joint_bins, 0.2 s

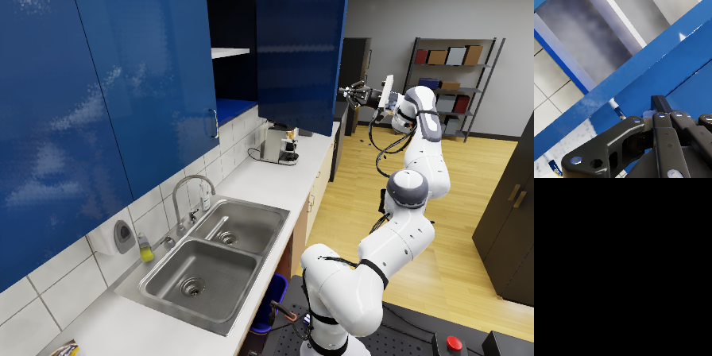R joints 46 -68 -81 -54 21 101 52, 134 -683 755, 97 11 20, -9 -61 79, 0. Camera -6 497 969, 33 -81 -48, -93 -37 0

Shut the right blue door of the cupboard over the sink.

123 130 130 109 131 143 124 0
